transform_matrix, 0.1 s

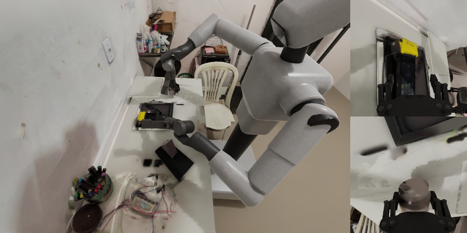R 457 -299 59, -7 -24 -97, 97 -25 0, 60. L 547 12 102, 67 -57 -49, -3 -67 74, 72. Camera 390 522 721, 4 -65 -76, -100 -7 0
right matrix: 0.239 0.969 -0.065 0.457 0.939 -0.248 -0.237 -0.299 -0.246 -0.004 -0.969 0.059; gripper: 0.060
left matrix: 0.744 -0.031 0.667 0.547 0.479 -0.671 -0.565 0.012 0.465 0.741 -0.485 0.102; gripper: 0.072

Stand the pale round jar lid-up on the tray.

right matrix: 0.243 0.968 -0.061 0.457 0.937 -0.251 -0.243 -0.301 -0.251 0.001 -0.968 0.075; gripper: 0.018
left matrix: 0.744 -0.030 0.667 0.547 0.480 -0.671 -0.565 0.012 0.465 0.741 -0.485 0.102
